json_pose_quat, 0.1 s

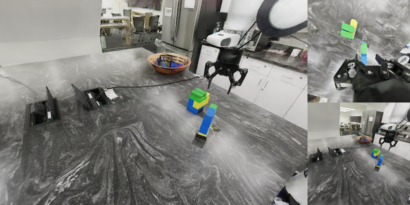R 437 -2 204, -1 0 -100, -100 -4 1, 71. Camera 383 568 488, 43 -69 -58, -83 -55 4
{"arm": {"position": [0.437, -0.002, 0.204], "rotation": [0.001, 0.719, -0.695, -0.003], "gripper": 0.071}}

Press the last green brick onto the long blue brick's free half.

{"arm": {"position": [0.436, -0.001, 0.204], "rotation": [0.000, 0.718, -0.696, -0.002], "gripper": 0.070}}
